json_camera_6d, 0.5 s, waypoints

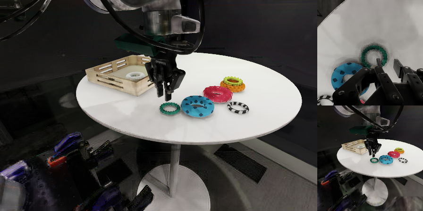R 15 -33 471, 3 85 53, -67 -37 64, 29. Camera 262, -2 -85 -52
{"arm": {"position": [0.015, -0.033, 0.471], "rotation": [-0.740, 0.373, -0.560, -0.672, -0.374, 0.639], "gripper": 0.029}}

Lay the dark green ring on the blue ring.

{"arm": {"position": [0.018, -0.007, 0.489], "rotation": [-0.741, 0.365, -0.564, -0.671, -0.375, 0.639], "gripper": 0.028}}
